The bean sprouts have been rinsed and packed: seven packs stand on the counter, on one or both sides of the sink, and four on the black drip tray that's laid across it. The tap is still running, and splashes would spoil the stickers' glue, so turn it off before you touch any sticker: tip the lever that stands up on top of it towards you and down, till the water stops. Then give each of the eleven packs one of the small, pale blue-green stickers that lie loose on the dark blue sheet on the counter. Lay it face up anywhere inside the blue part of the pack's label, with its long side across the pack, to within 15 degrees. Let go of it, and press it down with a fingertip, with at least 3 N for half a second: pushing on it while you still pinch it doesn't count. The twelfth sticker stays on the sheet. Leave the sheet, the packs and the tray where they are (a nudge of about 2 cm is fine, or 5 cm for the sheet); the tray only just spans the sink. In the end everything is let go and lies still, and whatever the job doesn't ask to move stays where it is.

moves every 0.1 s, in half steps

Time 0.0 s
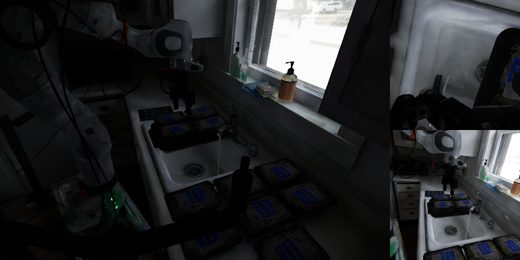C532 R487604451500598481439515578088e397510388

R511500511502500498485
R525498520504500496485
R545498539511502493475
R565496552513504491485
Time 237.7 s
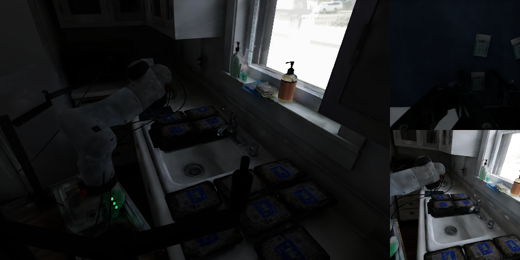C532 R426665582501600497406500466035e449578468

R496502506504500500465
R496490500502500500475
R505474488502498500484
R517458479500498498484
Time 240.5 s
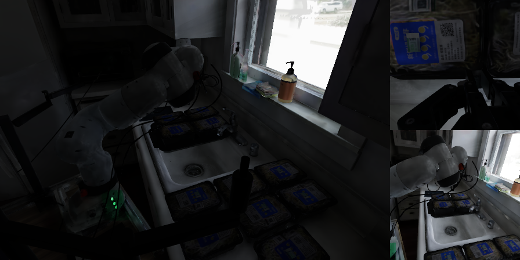C532 R490631534505599491408501462016e479552421

R564466418493496489490
R564470416493496489490
R566472418493496489490
R566472420493496489490
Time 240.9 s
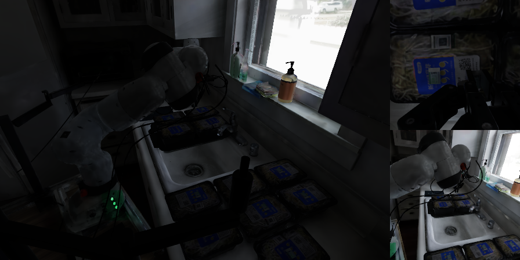C532 R501630525506599490408501461016e481551414

R568476418495496490490
R568478418495496490490
R568480420495496490490
R565486426497496490490
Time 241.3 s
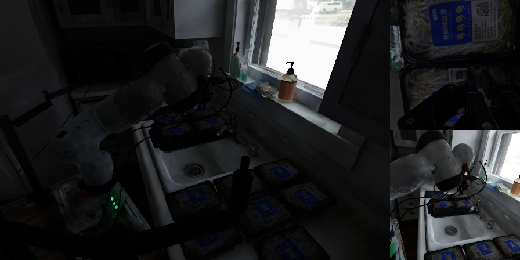C532 R511630515505599489408500461016e482550406

R558490436497494488490
R550492445497494488490
R539492457499494488490
R532494466499496488490
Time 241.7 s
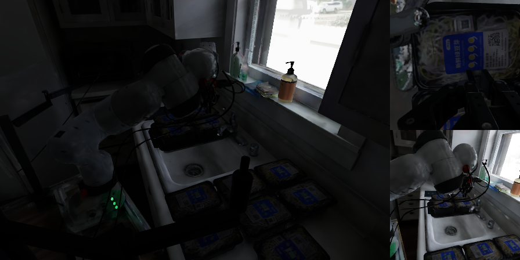C532 R519631507505599487408500460016e483550401

R524492476499496488490
R519496481501496490490e499498478
R515500485501496490490e501500480
R515504487501496490490
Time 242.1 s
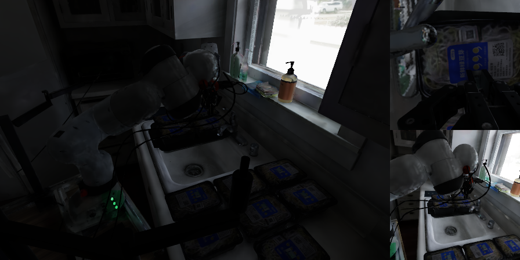C532 R521632505506599487409501459016e483551400

R513506487501496492490
R513506487501496492490
R515506487501498492490
R513502489501498490490
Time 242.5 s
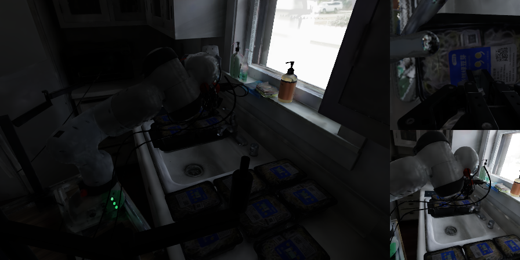C532 R523634503506599487409500459016e484552399

R511496493503498490490
R508492495503498490490
R506490494501498490490
R506490494501496490490
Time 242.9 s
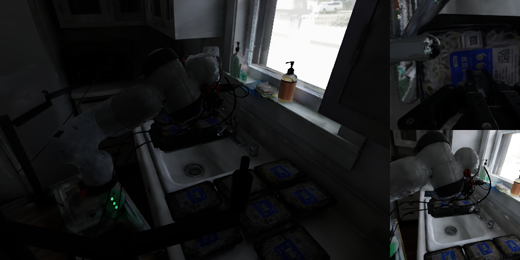C532 R523635503506599487409500459016e484553399

R506490496501496490490
R502490496501498492490
R500488494
R500488494
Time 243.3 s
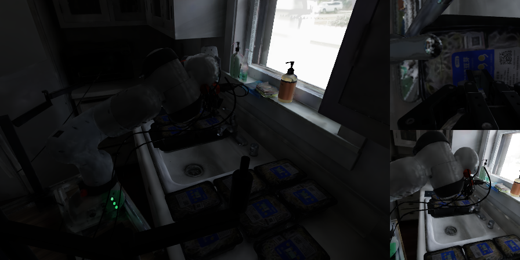C532 R523634503509599488409503458016e484552398

R502492496
R502494498
hold
hold
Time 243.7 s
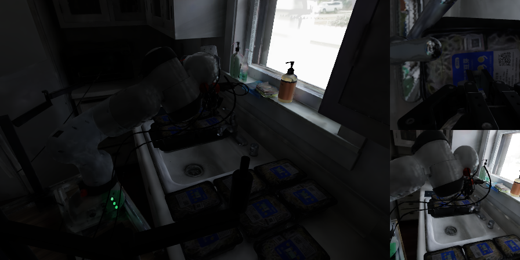C532 R524633503510599488410504457016e483551397

hold
hold
hold
hold
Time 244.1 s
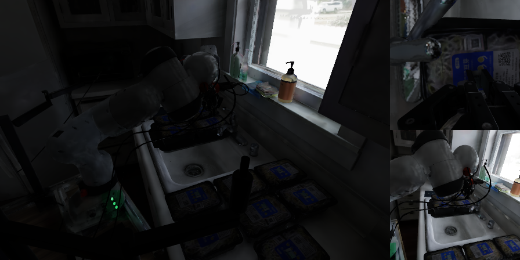C532 R524633503511599487409504458016e483551397

R500508502
R502516502
R502522502
R504526502
R502524504
R502522504
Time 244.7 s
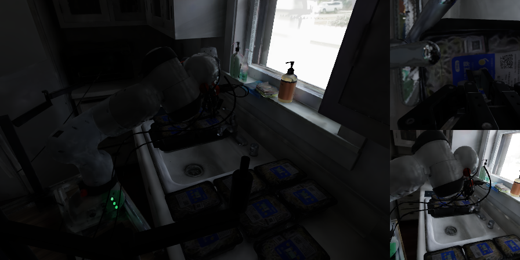C532 R524636502511599487409504458016e483552397

R500518506
R500516506
R499514508
R499512508
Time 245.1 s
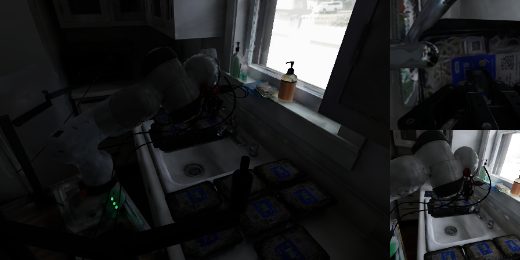C532 R524637502511599487409504458016e483552397

R501512508502498502514
R501510508502498502511
R501502508502498502511
R499494508
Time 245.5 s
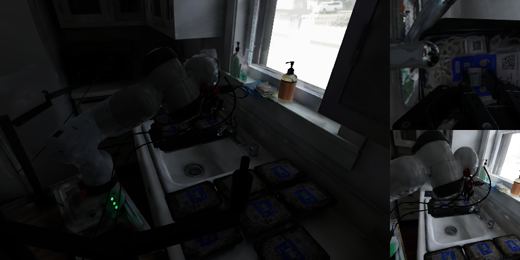C532 R524637502511599487409505458027e484552397

R502490502
R502486498
R504486494502498502473
R507486490500498502473
